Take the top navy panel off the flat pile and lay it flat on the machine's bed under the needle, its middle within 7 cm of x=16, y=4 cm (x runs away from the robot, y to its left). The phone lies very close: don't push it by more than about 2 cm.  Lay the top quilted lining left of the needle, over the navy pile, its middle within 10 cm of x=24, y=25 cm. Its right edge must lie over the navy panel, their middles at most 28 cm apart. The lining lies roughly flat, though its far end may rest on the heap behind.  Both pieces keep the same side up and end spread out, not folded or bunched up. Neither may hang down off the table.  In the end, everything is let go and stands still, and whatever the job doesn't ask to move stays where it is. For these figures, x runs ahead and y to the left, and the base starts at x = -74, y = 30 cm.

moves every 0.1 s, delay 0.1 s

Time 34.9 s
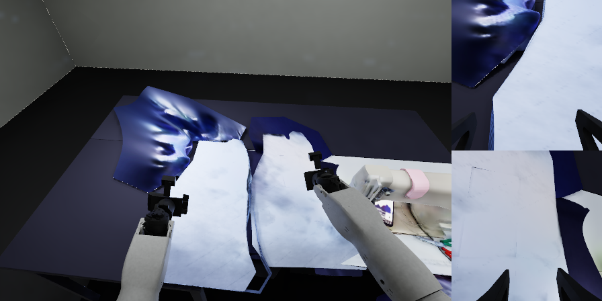C546 R588685387518568571597474500043e604643244 L446682364496558581599513495090e448656211 E500547

hold
hold
hold
hold
hold
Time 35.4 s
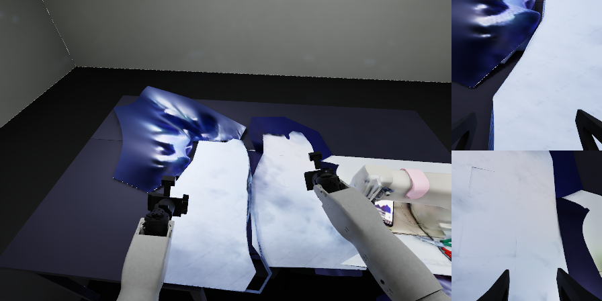C546 R588685387518568571597474500043e604643244 L446682364496558581599513495090e448656211 E500547

hold
hold
hold
hold
hold
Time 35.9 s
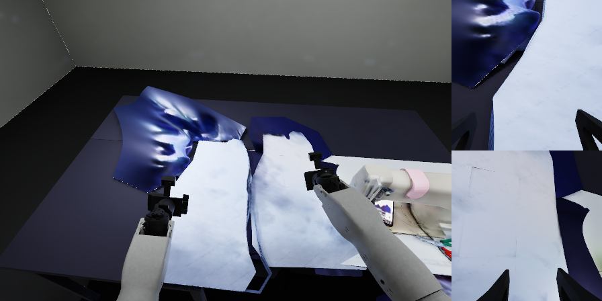C546 R588685387518568571597474500043e604643244 L446682364496558581599513495090e448656211 E500547

done
